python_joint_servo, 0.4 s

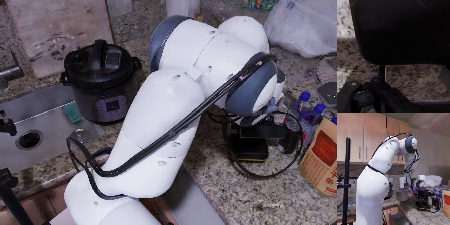R joints -5 30 10 -123 12 163 -48, 612 61 47, 18 15 -97, -63 77 0, 69. Camera -124 -239 921, 51 47 -72, 68 -73 0
arm.servo_j([-0.085, 0.531, 0.169, -2.144, 0.213, 2.848, -0.832])
arm.gripper.move(0.069)

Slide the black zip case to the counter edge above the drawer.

arm.servo_j([0.067, 0.448, -0.005, -2.268, 0.217, 2.862, -0.512])
